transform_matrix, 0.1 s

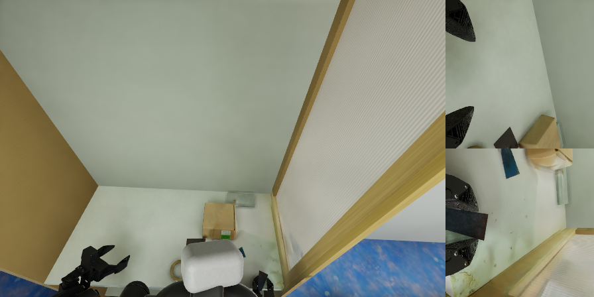R 209 -253 9, 84 -15 -52, -18 -98 0, 42. L 264 437 159, 74 -33 -59, -41 -91 0, 92. Camera -51 -26 1205, 70 1 -71, 4 -100 3
right matrix: 0.509 -0.178 0.842 0.209 -0.094 -0.984 -0.151 -0.253 0.856 -0.003 -0.517 0.009; gripper: 0.042
left matrix: 0.538 -0.405 0.739 0.264 -0.241 -0.914 -0.326 0.437 0.808 -0.003 -0.589 0.159; gripper: 0.092

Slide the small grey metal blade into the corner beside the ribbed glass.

right matrix: 0.515 -0.185 0.837 0.210 -0.098 -0.983 -0.158 -0.255 0.852 -0.001 -0.524 0.012; gripper: 0.019
